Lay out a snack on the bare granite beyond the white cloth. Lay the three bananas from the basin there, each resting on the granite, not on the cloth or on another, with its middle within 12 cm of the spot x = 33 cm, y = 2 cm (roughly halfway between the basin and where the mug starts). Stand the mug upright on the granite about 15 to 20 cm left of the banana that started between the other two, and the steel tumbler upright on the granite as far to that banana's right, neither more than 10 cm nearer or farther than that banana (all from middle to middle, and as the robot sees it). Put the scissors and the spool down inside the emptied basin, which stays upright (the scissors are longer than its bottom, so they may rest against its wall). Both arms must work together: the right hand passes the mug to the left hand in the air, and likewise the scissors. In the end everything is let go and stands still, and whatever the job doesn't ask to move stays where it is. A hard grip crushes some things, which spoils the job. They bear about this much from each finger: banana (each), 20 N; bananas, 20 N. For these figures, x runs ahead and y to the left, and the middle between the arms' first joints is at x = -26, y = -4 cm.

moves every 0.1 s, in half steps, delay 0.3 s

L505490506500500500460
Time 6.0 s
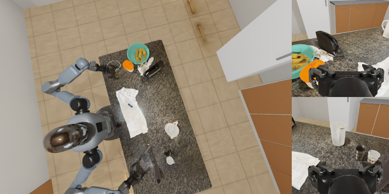C583 R493770133563558552564500423104e356743096 L429771348583556493492499400104e295742301

L507482512500500500460
L505486510500500500460e498470514
L500494506500500500477e494472505
L497502503501500502489
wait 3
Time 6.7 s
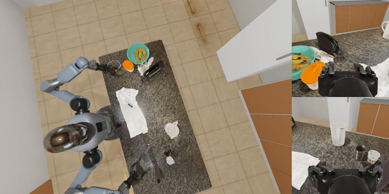C583 R493770133563558552564500423104e356743096 L430769349582556492492498400053e295739303

hold
L503500503501500498500e500500500
L511494512499498496500e504498507
L522488523500496494500e507492519
L535484536500494492500e512486531
L545480547499490489500e518482539
L552476557499488489500e522480546
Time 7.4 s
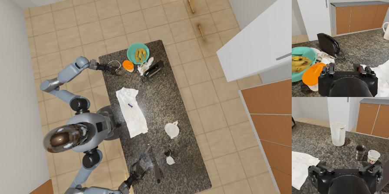C583 R493770133563558552564500423104e356743096 L433767352584554494493499400053e296738306

L561472568498486487500e528476554
L568470579496482484500e535474558
L569474590494478486500e541472560
L574478595492474485500e548472564
L575484604491470487500e556472565
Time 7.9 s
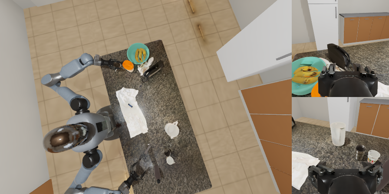C583 R493770133563558552564500423104e356743096 L448759367590543504505498400053e303732318

L574494608489466488500e564472565
L571504613484462489500e570474565
L564522613481460494500e575476562
L556538613482458499500e583478558
L548552606481456501500e586482553
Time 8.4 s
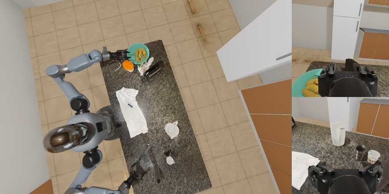C583 R493770133563558552564500423104e356743096 L468754393591532526532486406053e318726334

L536570596478454504500e588486547
L525584583475452507500e592490542
L514596567474452511500e592494536
L504606549475454515500e591498529
L494608534476456518500e589502522
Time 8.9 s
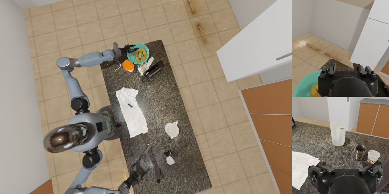C583 R493770133563558552564500423104e356743096 L480768418574541553566470431053e340721348

L485608514476458518500e585502517
L477606499477462520500e578504511
L473596486477464520500e575508508
L471586477480468519500e568508504
L473576471482472520500e558508501
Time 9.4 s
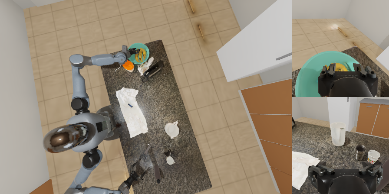C583 R493770133563558552564500423104e356743096 L478796423542564564591471470053e362721353

L474566469484476518500e552510499
L478550470488482513500e538508499
L481534480491486510500e525504499
L487520488494492507500e515502498
L495508496e506502500
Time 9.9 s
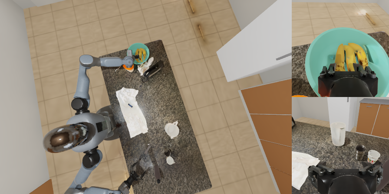C583 R493770133563558552564500423104e356743096 L472814415516579559599483496053e377723354

L495502503
hold
hold
hold
L497504510500502500500
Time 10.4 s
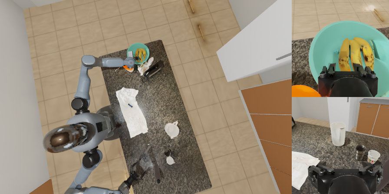C583 R493770133563558552564500423104e356743096 L471817413511581557599486500053e379724354

L493508517501508498500
L489510522502510499500
L485510523502508501500
L495516515
L496520520
L499524518
L502524515e521496498
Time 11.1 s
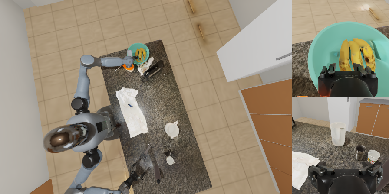C583 R493770133563558552564500423104e356743096 L470819417516580557599485493053e378724354

L502522515e521494498
L503516520
L506512516
L498514512
L498514508
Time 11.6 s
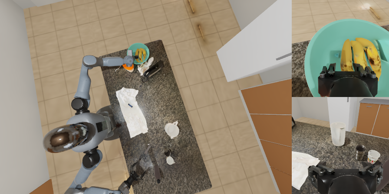C583 R493770133563558552564500423104e356743096 L471824421516580557599485493053e381724354

L500512508
L501508504500500500495
L499504504500500500495
L498502501500500500491
L498502499499500502491
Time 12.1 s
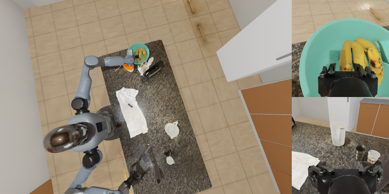C583 R493770133563558552564500423104e356743096 L471827423516580557599485493051e383725354

L498502499499500502491
L498502499500500500491
L498502501500500500491
L498500499500500500491
L498500499500500500491
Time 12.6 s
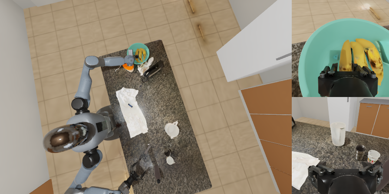C583 R493770133563558552564500423104e356743096 L471827423516580557599486493038e383725353

L498500499500500500491
L500500500500500500491
L500500500500500500491
L500500500500500500506
hold
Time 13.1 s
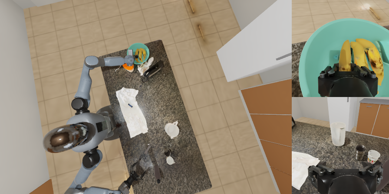C583 R493770133563558552564500423104e356743096 L471827423516580557599485493032e383725354

L500490500
L500480500
L502472501
L506468500
L508468500
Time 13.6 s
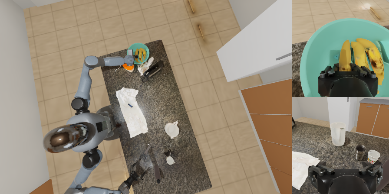C583 R493770133563558552564500423104e356743096 L470826423515581557599486493032e383725354

L510466501
L508478500
L509488498
L507494498
L506494500
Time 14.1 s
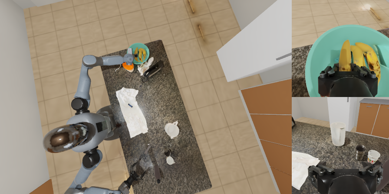C583 R493770133563558552564500423104e356743096 L470820423515581557599486493032e381723354

L506494502
L506494502
L506494502
L504496501
hold
hold
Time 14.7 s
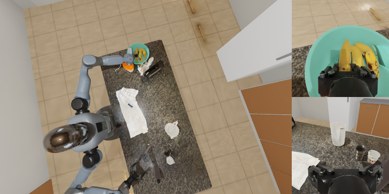C583 R493770133563558552564500423104e356743096 L470820423515581557599486493032e381723354

hold
L535448494502498494500e506492500
L602330480504496480500e519472499
L651226462505496468500e526456497
L605308469503500476500e520470497
L551384478502500486500e509480498
L504462493e500492500
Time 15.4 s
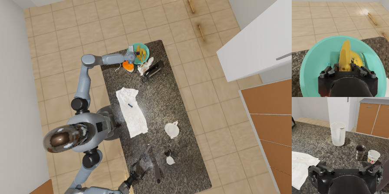C583 R493770133563558552564500423104e356743096 L486790420522577560597475496032e382720354

L514472494
L504502495
L499506498
L499506498
L499506498
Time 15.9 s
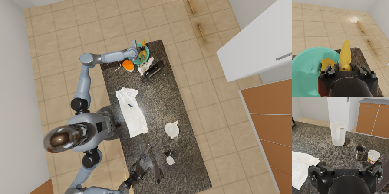C583 R493770133563558552564500423104e356743096 L493775418527575560595469496032e385716353

L499506498
hold
hold
hold
hold
L527506473502508501500e513500498
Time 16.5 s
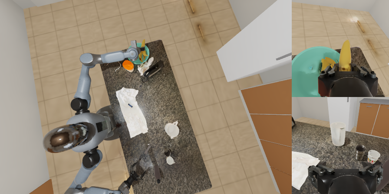C583 R493770133563558552564500423104e356743096 L493775418527575560595470496032e387716353

L599524394507532506500e548500492
L682552275511566512500e598502479
L635542319507550511500e574502482
L630564259507560512500e588508472
L641594148511586514500e619516450
L609582192503572511500e596514458
L548588178500572513500e588518451
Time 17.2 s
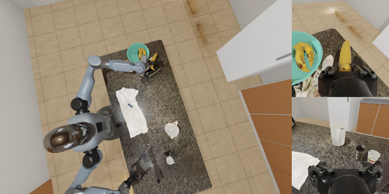C583 R493770133563558552564500423104e356743096 L522784381542573553589478459032e404717348

L513598128503586511500e604524431
L499584174497572511500e585520440
L451568237497558511500e564520446
L441556265500554508500e561520443
L444544297496544507500e547518454
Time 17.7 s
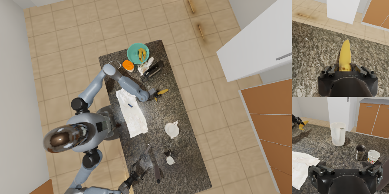C583 R493770133563558552564500423104e356743096 L537809286560579513538486409032e427721335

L462522409499522504500e518510480
L494504479500506500500e506502495
L493504481
hold
hold
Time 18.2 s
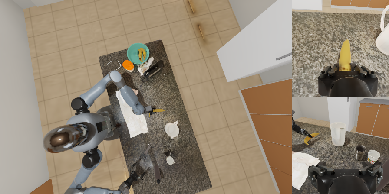C583 R493770133563558552564500423104e356743096 L529816253559581496513486402032e436725326

hold
L502510501
L501522502
L499530502
L500528500
L502526499e510494488
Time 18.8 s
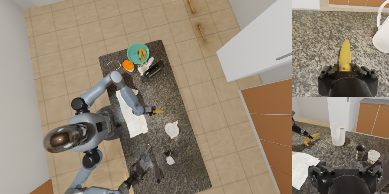C583 R493770133563558552564500423104e356743096 L528818253559581496513486402032e437725325

L504524501e512490489
L503516503
L505510504
L504512501
L502514501
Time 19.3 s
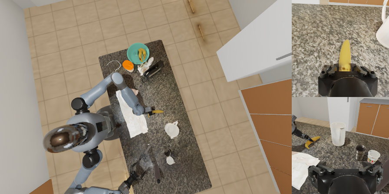C583 R493770133563558552564500423104e356743096 L528825253558581496513486402032e439726324

L502508501500500500520e509490492
L502502499501500498520e507486492
L504498501502500499515
L500500500502500501505
hold
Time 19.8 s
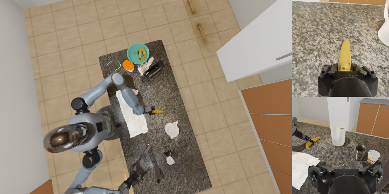C583 R493770133563558552564500423104e356743096 L529827253559581496513485402047e439726323

hold
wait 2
L502488501
L500476500
L501468498
L499468498
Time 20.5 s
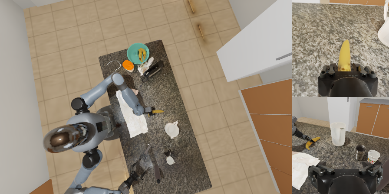C583 R493770133563558552564500423104e356743096 L528827253558581496513486402051e440725323

L499470498
L501468498
L499480498
L501492498
hold
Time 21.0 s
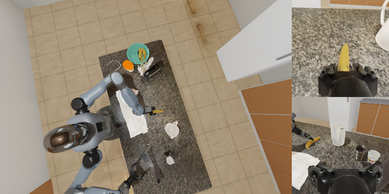C583 R493770133563558552564500423104e356743096 L529819253558581497513487402051e439721324

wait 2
L516488538499490498500e488498513
L554456648500460494500e463494539
L580412797503422489500e431488569
L559428722503442490500e450488548
L526416771499430489500e434488553
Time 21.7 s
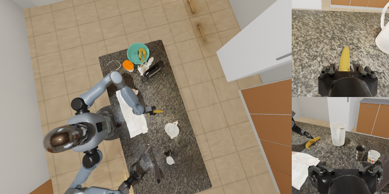C583 R493770133563558552564500423103e356743096 L532816264559581503523486404051e435720328

L467394876493400489500e400488570
L471412807497422491500e419488555
L423420771492426491500e422492544
L362424780483412493500e405494545
L390436734492432493500e423494535
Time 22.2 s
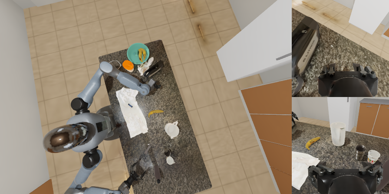C583 R493770133563558552564500423103e356743096 L535792344549575544580481443051e416717342

L406458647491452495500e446498519
L423476592489466497500e458500515
L443480579495476496500e466500511
L489496516
L506500493
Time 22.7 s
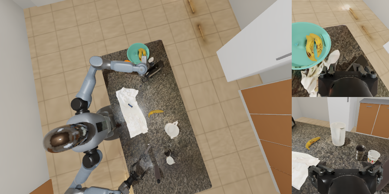C583 R493770133563558552564500423103e356743096 L508780390525580555596474493051e402716349

hold
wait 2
L479550529501496504500e493512502
L419656595500490513500e479538506
L347736650503484524500e464558510
L369662609503484520500e473538507
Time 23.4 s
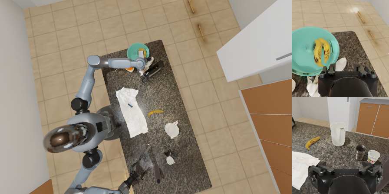C583 R493770133563558552564500423103e356743096 L507782393525580555596474495051e397718351

L414590564503490511500e485522502
L478530525e496508501
L474522517
L496500507
hold
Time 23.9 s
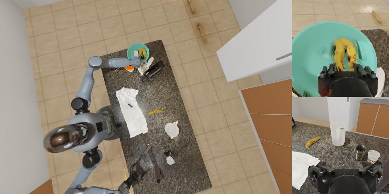C583 R493770133563558552564500423103e356743096 L483817415510581558599486503051e393725352

hold
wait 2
L502506507
L503516511
L499522516
L495524517
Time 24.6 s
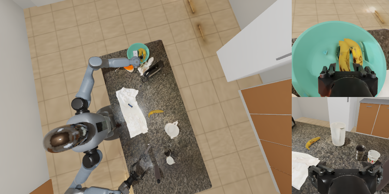C583 R493770133563558552564500423103e356743096 L483817416510581558599485503051e393726352

L497522518
L497524516
L497524516
L495524517
L495520515499500502500
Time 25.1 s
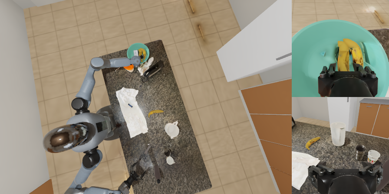C583 R493770133563558552564500423103e356743096 L484822419510581558599485503051e396728351

L495516511
L495514509
L495514509
L496510505499500502495
L495506503499500502495
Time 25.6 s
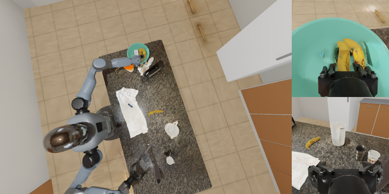C583 R493770133563558552564500423103e356743096 L484825422510581558599485503051e398729350

L496504501499500502491
L496504501500500500491
L496504501500500500491
L496504499500500500491
L498502499499500502491
